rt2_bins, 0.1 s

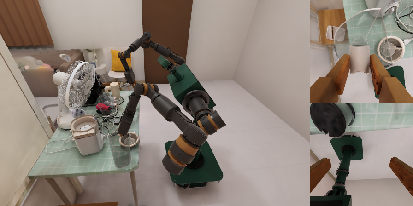R 536 -255 192, -31 2 -95, -6 -100 0, 72. L 581 359 243, 36 -5 -93, -15 -99 0, 21. Base. Head 8 52. Camera 460 929 808, -7 -82 -56, -100 9 0

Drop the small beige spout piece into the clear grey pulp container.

0 128 128 128 128 128 128 2 130 127 126 128 126 127 227 128 128 128 128 128
